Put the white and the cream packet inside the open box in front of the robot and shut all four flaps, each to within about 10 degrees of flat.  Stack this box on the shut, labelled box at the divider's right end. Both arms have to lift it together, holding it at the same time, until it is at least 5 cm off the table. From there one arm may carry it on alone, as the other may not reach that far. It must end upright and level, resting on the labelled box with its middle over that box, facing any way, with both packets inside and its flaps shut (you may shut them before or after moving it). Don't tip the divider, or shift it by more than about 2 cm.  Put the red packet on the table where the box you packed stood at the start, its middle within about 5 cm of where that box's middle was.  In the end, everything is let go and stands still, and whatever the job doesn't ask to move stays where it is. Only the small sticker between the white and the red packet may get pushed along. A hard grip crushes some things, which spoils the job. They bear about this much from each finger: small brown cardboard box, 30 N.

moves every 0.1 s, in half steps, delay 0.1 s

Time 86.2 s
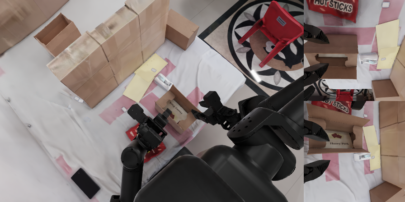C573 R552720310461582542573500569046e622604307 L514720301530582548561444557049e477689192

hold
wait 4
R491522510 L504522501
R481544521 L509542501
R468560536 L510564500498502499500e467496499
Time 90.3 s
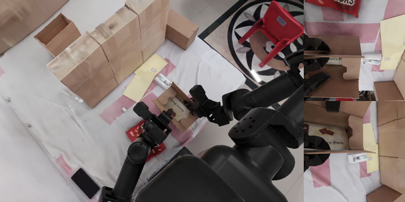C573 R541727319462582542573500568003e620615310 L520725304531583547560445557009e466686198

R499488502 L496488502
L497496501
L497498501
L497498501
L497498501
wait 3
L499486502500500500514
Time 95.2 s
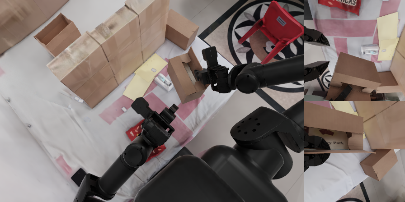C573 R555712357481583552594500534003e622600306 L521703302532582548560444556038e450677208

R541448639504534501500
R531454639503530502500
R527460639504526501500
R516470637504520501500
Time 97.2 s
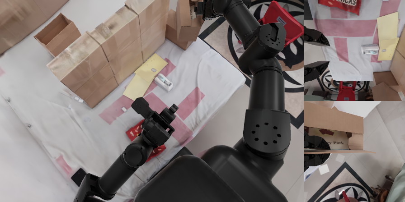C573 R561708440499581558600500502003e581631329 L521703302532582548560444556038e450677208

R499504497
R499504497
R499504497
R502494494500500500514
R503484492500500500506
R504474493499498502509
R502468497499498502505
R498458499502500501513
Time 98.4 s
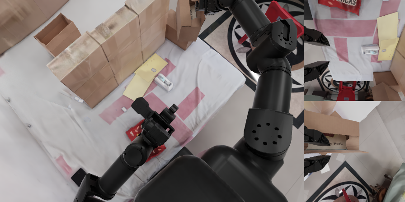C573 R560697438500582557600499503026e586628329 L521703302532582548560444556038e450677208

R453490502
R452512499
R460518499
R476526500
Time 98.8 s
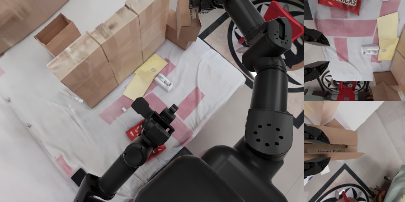C573 R552696438499582557600500503032e583628330 L521703302532582548560444556038e450677208

R484534499
R488534499
R488530499
R494518498
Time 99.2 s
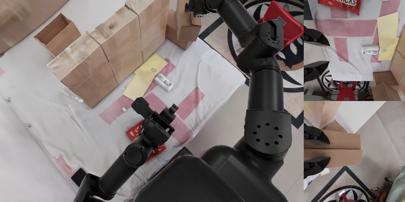C573 R548702438498582558600500503032e579630330 L521703302532582548560444556038e450677208

R500506500
R503484485
R502464472
R500448457
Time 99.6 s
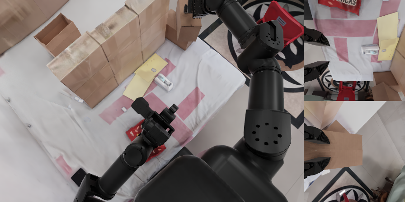C573 R548701436499582557600500502032e582631329 L521703302532582548560444556038e450677208

R496442445
R498448424500498500512
R500454408500498500512
R498464402501496498519
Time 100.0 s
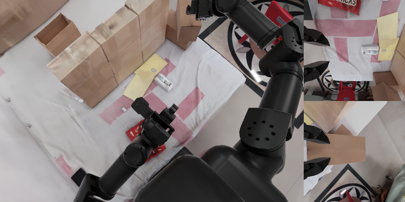C573 R549691423499582557600500501037e598626324 L521703302532582548560444556038e450677208

R498468407501496498513
R498478428500498500512
R499484451500498500507
R501494474
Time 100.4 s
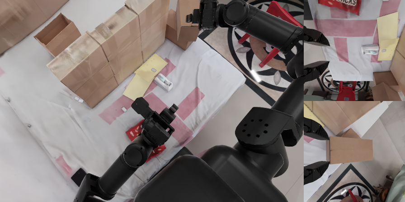C573 R549685407498582557600500502054e610618318 L521703302532582548560444556038e450677208

R500498490
hold
hold
hold
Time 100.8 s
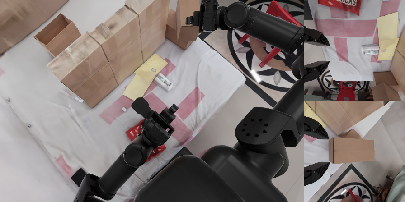C573 R549685405498582557600500503056e612616317 L521703302532582548560444556038e450677208

hold
hold
hold
hold
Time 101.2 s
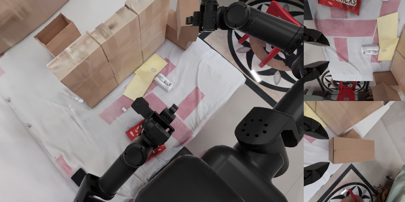C573 R549685405498582557600500503056e612616317 L521703302532582548560444556038e450677208

hold
hold
hold
hold
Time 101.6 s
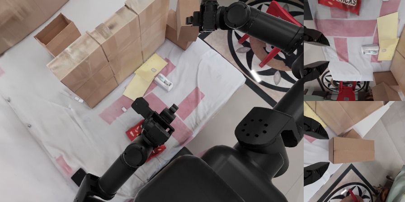C573 R549685405498582557600500503056e612616317 L521703302532582548560444556038e450677208

hold
hold
hold
hold
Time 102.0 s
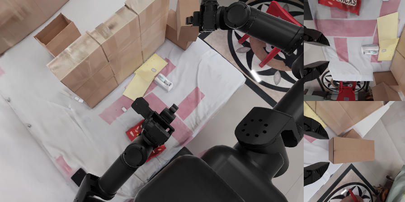C573 R549685405498582557600500503056e612616317 L521703302532582548560444556038e450677208

done
